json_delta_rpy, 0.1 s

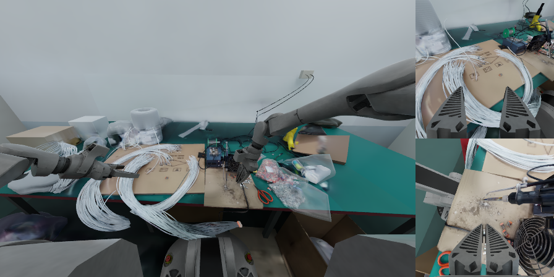R 354 -173 45, -5 25 -97, 98 21 0, 7. L 333 419 144, 61 -36 -71, -50 -87 0, 119. Base. Camera -129 24 586, 88 -2 -47, -2 -100 1

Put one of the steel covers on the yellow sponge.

{"right": {"position": {"x": 1.0, "y": -3.7, "z": 5.3}, "rotation": {"roll": 0.2, "pitch": -0.2, "yaw": -1.3}, "grip": 0.02}}
